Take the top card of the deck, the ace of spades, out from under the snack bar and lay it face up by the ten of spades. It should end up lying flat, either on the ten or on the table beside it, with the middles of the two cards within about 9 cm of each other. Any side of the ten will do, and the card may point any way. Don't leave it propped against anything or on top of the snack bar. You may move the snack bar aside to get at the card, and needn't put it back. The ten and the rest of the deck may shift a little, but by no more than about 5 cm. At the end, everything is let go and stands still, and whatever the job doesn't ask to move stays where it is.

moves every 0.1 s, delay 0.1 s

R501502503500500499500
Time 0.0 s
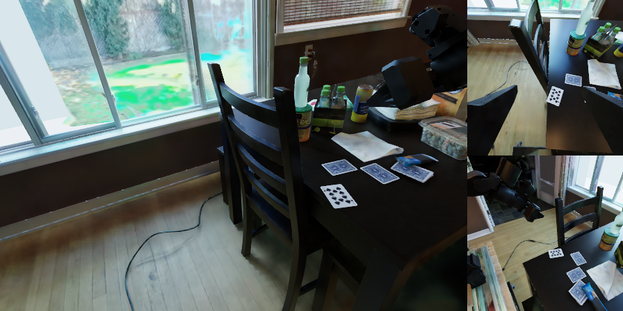C533 R565541353465564568589500546087

R506507513499501495500
R514513526498503490500
R521521537496504485500
R529529546494504482500
R538537551491504479500
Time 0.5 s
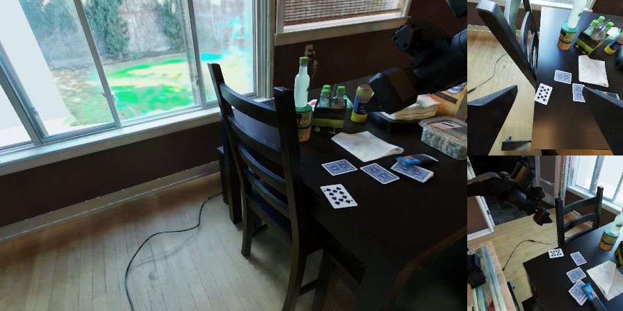C533 R571548365477572566590489543086

R547545553489503478500
R555552550487502477500
R561557545484501478500
R566561538482500480500
R567562530482499483500
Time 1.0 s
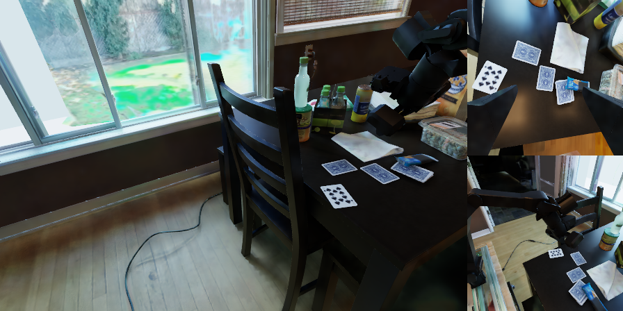C533 R600576390512589544581465548086

R564560520483499486500
R558555512484498489500
R549546506486498491500
R536536502489499494500
R522521501493499497500
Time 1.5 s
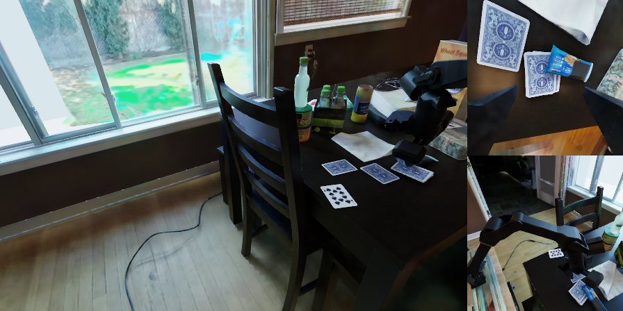C533 R627603395528594520572466560086

R508507501
hold
hold
hold
hold
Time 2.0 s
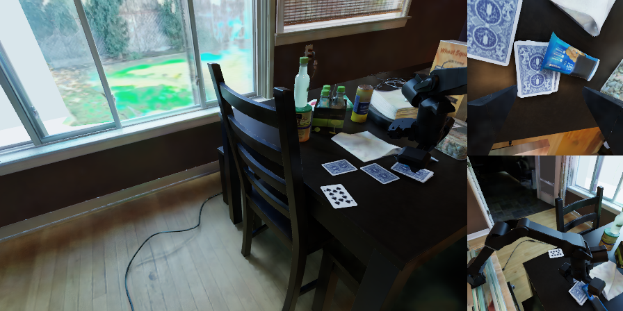C533 R628605396528594518572467562086

hold
R498502500501500500460
R495504499501500500460
R494507498500500500460
R494507499500500500475
R494507499
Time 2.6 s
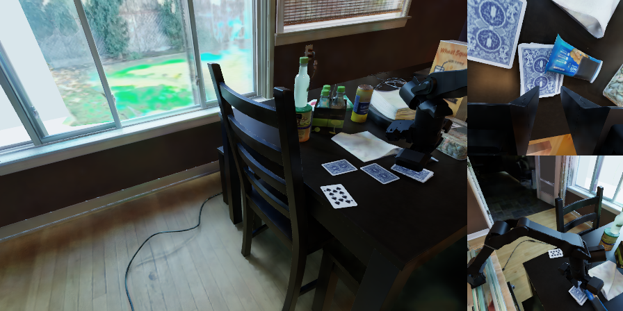C533 R627606395528594518572467561027

R494507499
R495508498499499500500
R494507499
R497510499
R500513499
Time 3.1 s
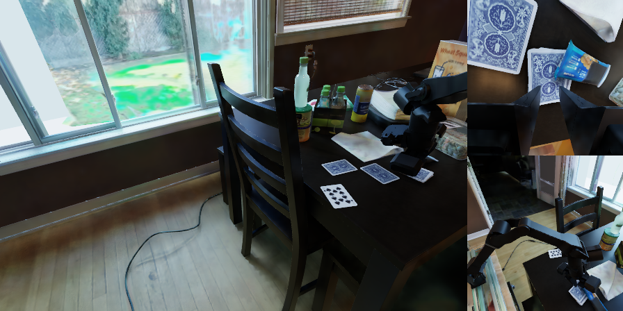C533 R624609395528594519571467562024

R500509499
R500505498
R499502498
R497504496
R495505494
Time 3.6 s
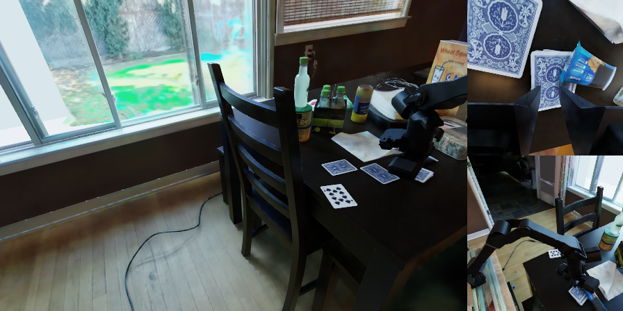C533 R624612395528594519571466562024

R495505494
R494505493
R495503494
R496502494
R497502496
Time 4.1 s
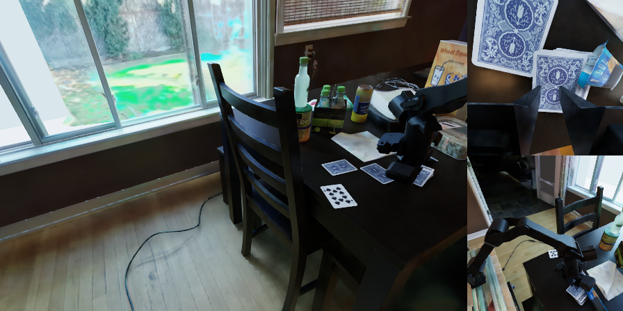C533 R621613392528594519571467562024

R499497498
R499493498
R498490498
R500488499
R499489500
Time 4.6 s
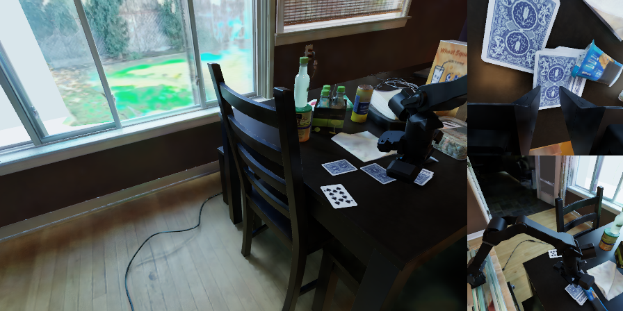C533 R620610391528594518571467562024

R500490500
R501494500
R501498499
hold
hold
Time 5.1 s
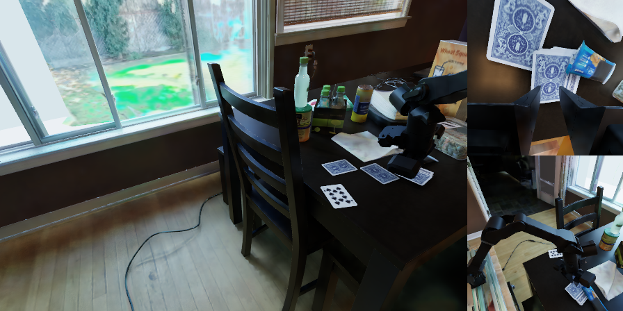C533 R620607391528594518571467562024

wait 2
R496501502501502499500
R492503503501503498500
R489503504502504498500
R490503504502504498500
R490504505501504498500
R490503506501503498500
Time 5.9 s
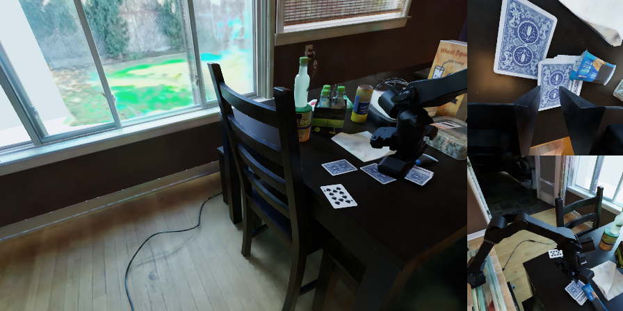C533 R616609392533592519573462557024

R491502507
R492502508
R495505506
R498510504
R499510502
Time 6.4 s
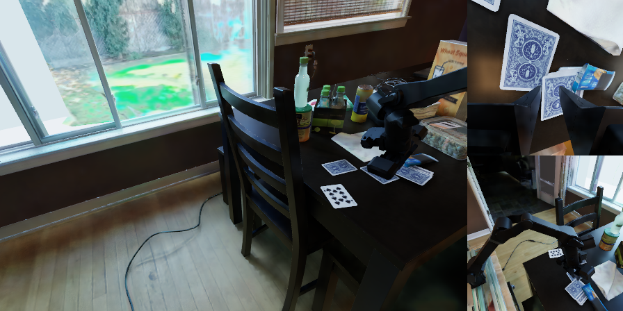C533 R612611395534592519573461556024

R500510500
R502505501
R504503503
R504500504
R503500502
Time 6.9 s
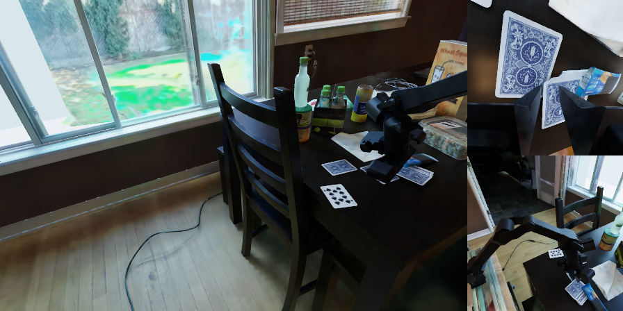C533 R613614396534592519574461555024

R502497501
R502495501
R502492502
R503489502
R503488503
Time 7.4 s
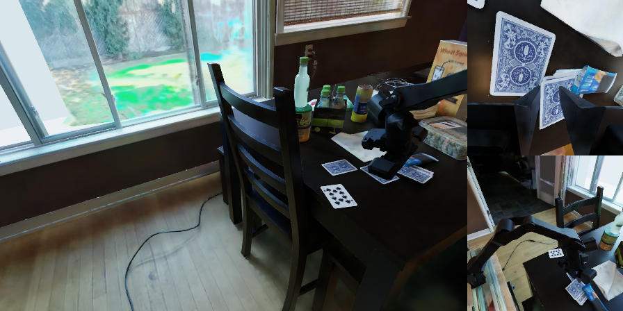C533 R614611397534592519574461555024

R505490503
R505490505
R506490505
R507491505
R507492506
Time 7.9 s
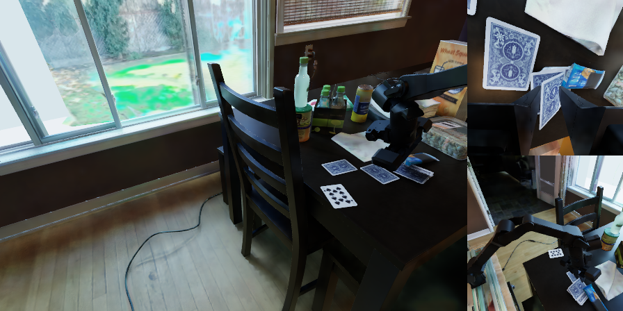C533 R617606399534592519574461555024

R508493506
R509493506
R506496505
R503497504
R503499502
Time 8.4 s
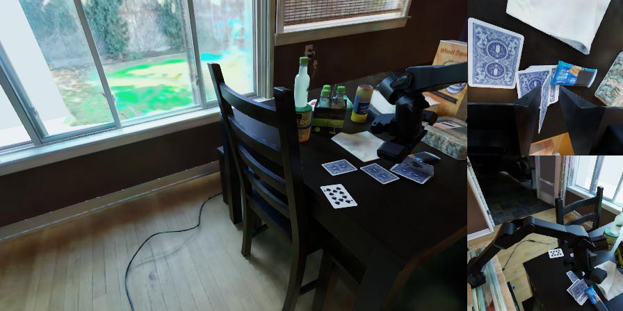C533 R621603402534592519574461555024

R503499502
R503499502
R503499502
R501499502
R500501501
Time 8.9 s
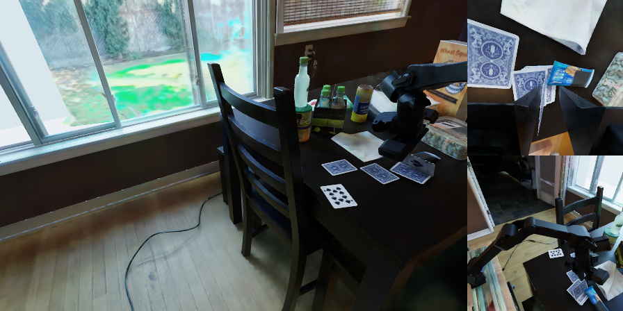C533 R622602403534592519574461555024

hold
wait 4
R499501500500500500495
R500500499500500500495
R500500500500500500490
R500500500500500500491
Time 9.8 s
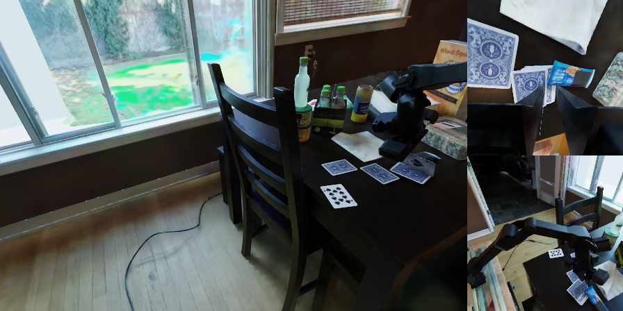C533 R622602403534592519574462555011

R500499501501500500494
R500499500500500500495
hold
hold
hold
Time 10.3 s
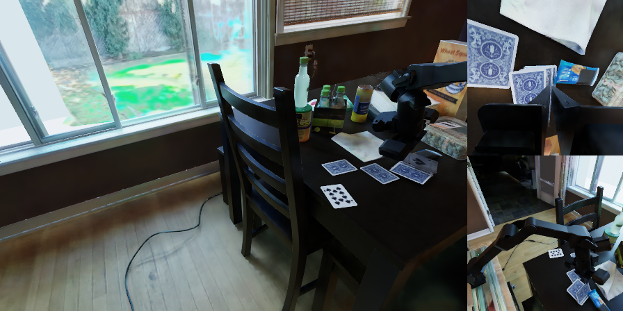C533 R622602403534592519574461555000

hold
R500500499500500500505
hold
hold
hold
R497495499501504505500
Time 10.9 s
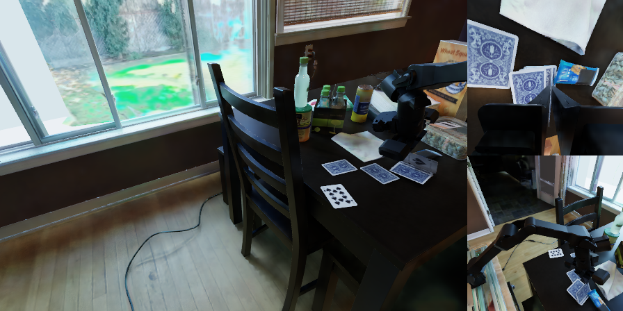C533 R622602403534592519574461555000

R495490497502509509500
R495489498502509509500
R493490497502509509500
R492489496502510510500
R493491496502510509500
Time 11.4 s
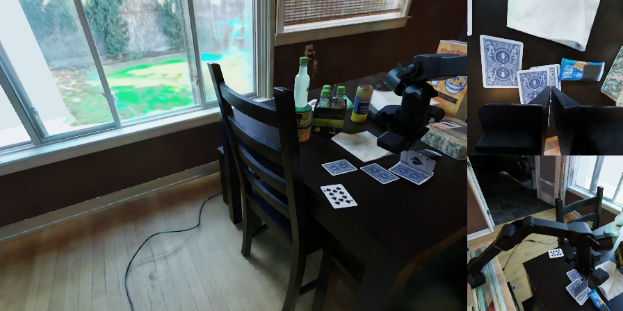C533 R619598401523596517586472542000

R491492496503509509500
R490492495503510510500
R490494495502509509500
R490494495502509509500
R489495494502509509500
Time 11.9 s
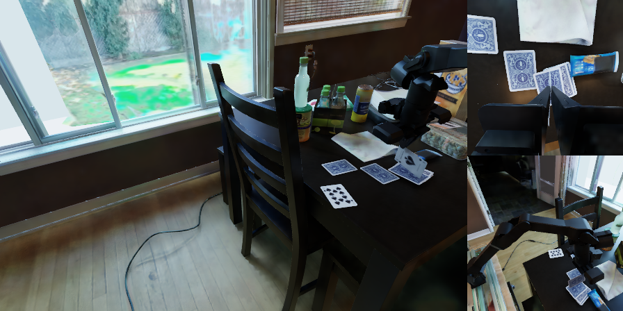C533 R614595399512598517595484526000

R487495495502509509500
R488495495502509509500
R488496494502509509500
R487497494502509510500
R486497494502509509500
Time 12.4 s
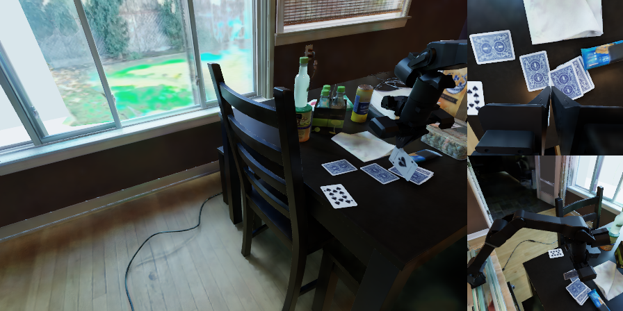C533 R608593396499598519600499509000

R486497494502509509500
R486498493502509509500
R491498496502506506500
R491499497502506506500
R489499495502508507500
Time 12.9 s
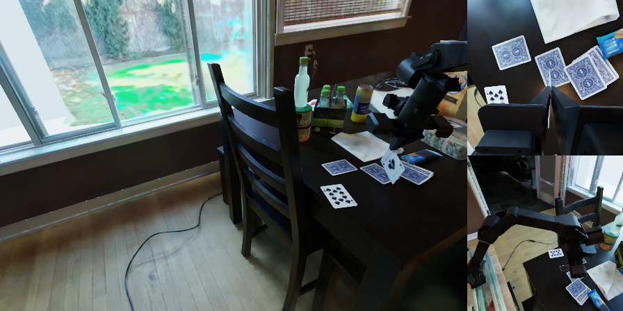C533 R603592393490597522599511497000

R487500494502509509500
R490500496502506506500
R490500496501506506500
R488500495502507507500
R487500494502509509500
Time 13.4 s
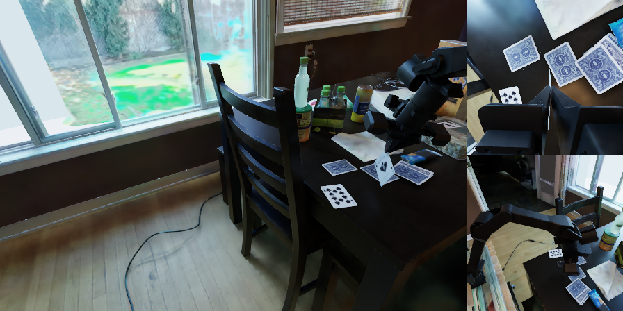C533 R597592390482595527596523483000

R491501496501506506500
R491501495501506506500
R489502495502507508500
R486502494503509509500
R490501496502506506500
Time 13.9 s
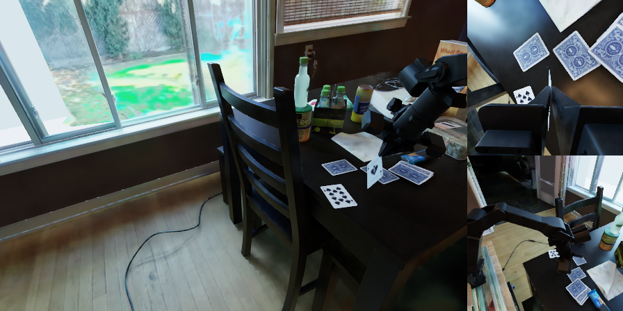C533 R591594387474591532589535471000

R491502496501506506500
R489502496502507508500
R487504495502509509500
R492502496501506506500
R493502496502506506500
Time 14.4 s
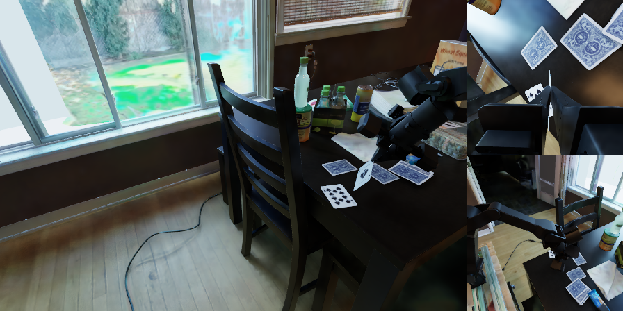C533 R586595385469587537580546461000

R490503496503508508500
R488507495502510509500
R493503497501506506500
R494503498501505505500
R494505497502506507500
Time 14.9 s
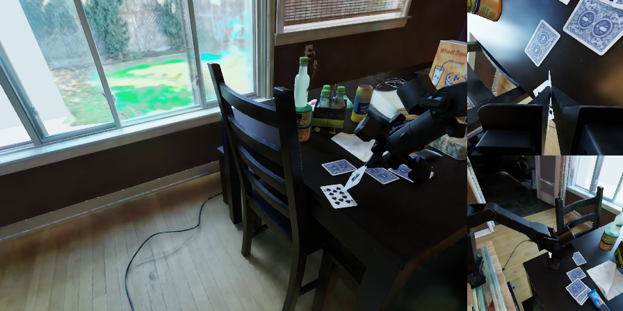C533 R582597383465583544570555454000

R493506496502507508500
R493504497502506507500
R494505498501506505500
R495505498501506505500
R496504498501505505500
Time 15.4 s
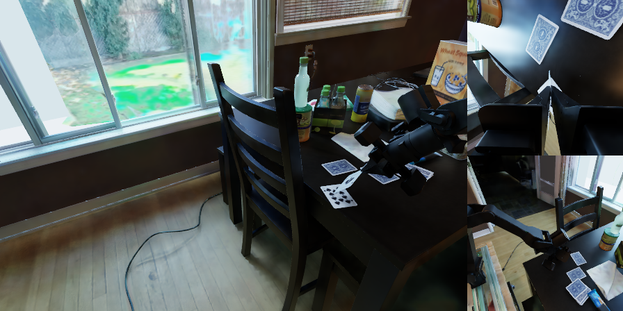C533 R578601381462578550558562447000

R497504499501505505500
R497504499501504505500
R497503499501504504500
R498502499501503502500
R498502499501502502500
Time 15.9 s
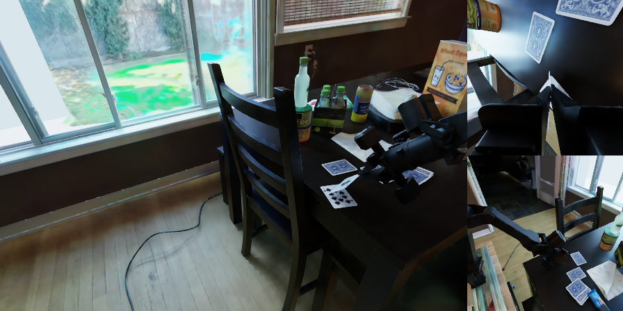C533 R577603381460575554550567445000

R498503500501502503500
R499503500501503503500
R499504499501504503500
R499504500501503503500
R499504500501503503500
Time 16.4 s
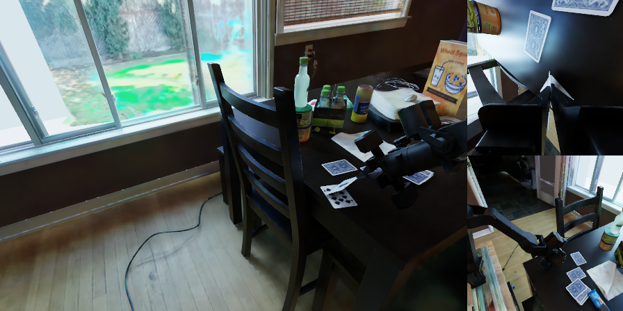C533 R576605380460572557543570443000

R498503500501503503500
R498503499500503503500
R499504499500503503500
R500502500501503502500
hold
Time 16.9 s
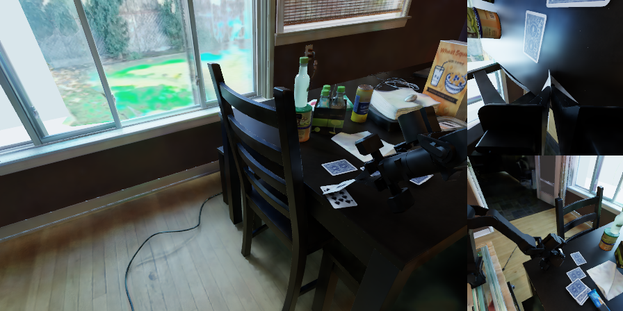C533 R576606380459569560537572442000

hold
hold
hold
R499501500500500500540
R500502500500500500540
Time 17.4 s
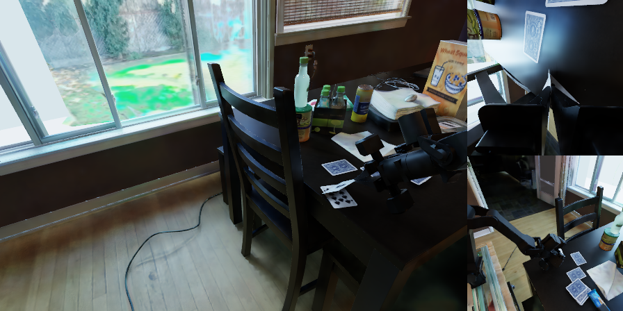C533 R575606380459569560537572442006

R501501500500500500540
R500500501500500500529
R503500496500500500513
R506500490
R506500491
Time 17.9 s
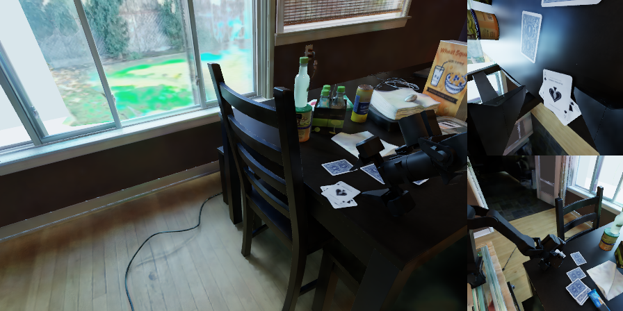C533 R577607378460570559537572441062

R503493494
R503488495
R503485494
R504486494
R503489496
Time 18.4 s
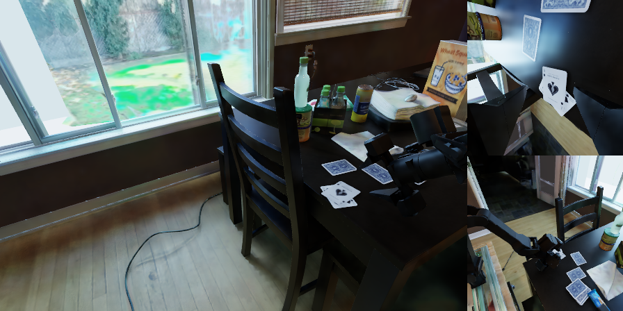C533 R579602375460570560537572441062

R502489497
R500486499
R500484499
R501484500
R501484500
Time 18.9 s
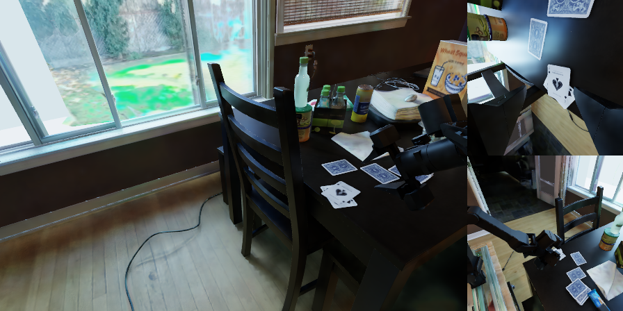C533 R579597374460570559537572441062

R501483500
R500483499
R500488499
R500493500
R500497501
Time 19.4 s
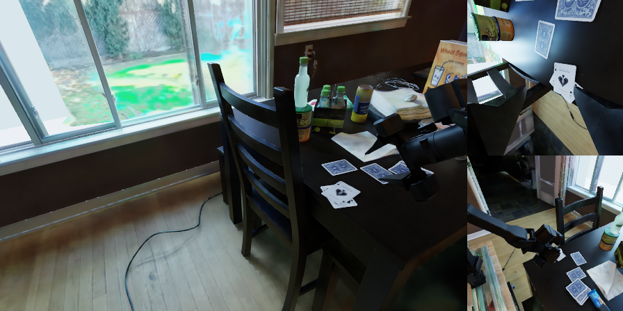C533 R580591373460570559537572441062

hold
hold
hold
hold
hold
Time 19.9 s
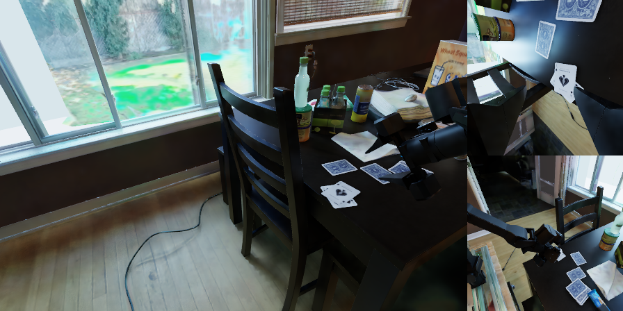C533 R580590374460569560537572441062

hold
hold
hold
hold
hold
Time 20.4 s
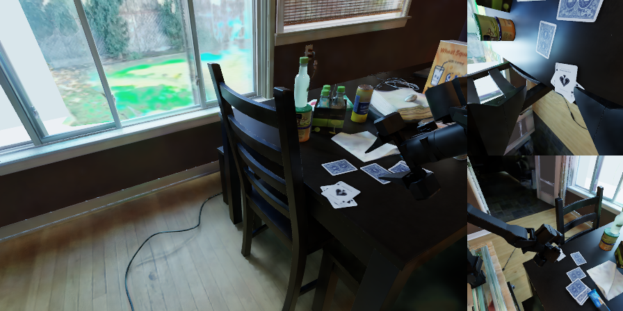C533 R580590374459569560537572441062

hold
hold
hold
hold
hold
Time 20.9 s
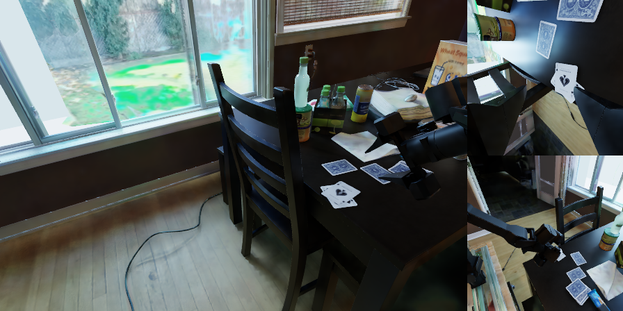C533 R580590374459569560537572441062

done
